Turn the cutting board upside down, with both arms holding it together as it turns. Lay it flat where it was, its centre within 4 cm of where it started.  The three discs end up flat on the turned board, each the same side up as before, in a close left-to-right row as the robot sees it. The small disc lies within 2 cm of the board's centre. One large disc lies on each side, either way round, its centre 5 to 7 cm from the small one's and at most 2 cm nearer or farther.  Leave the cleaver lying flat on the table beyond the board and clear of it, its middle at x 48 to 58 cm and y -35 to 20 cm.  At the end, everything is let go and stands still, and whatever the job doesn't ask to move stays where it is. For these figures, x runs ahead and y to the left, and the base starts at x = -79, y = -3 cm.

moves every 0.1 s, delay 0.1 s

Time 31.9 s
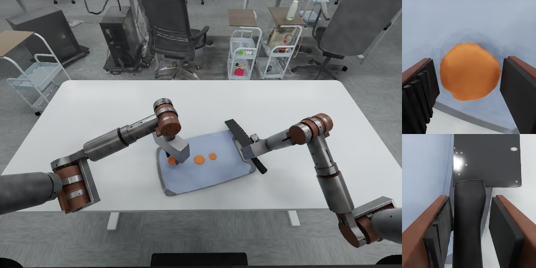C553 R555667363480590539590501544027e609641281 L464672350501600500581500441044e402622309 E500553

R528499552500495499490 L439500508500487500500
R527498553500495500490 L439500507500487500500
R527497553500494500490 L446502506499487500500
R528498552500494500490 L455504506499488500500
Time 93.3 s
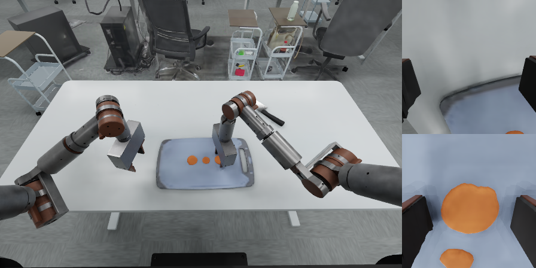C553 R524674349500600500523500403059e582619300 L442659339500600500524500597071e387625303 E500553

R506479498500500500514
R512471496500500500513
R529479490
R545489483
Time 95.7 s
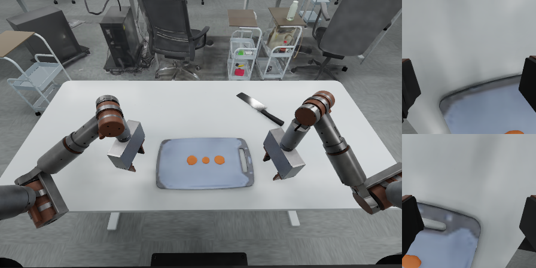C553 R569659330499600500524500403073e621629291 L442659339500600500524500597071e386625303 E500553

hold
hold
hold
hold
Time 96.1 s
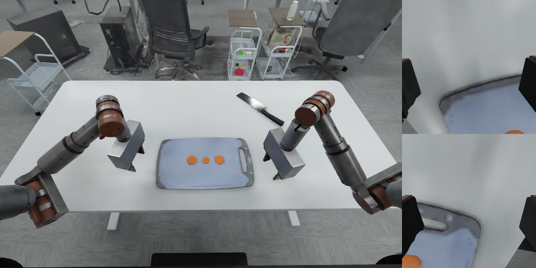C553 R569659330499600500524500403073e621629291 L442659339500600500524500597071e386625303 E500553

done
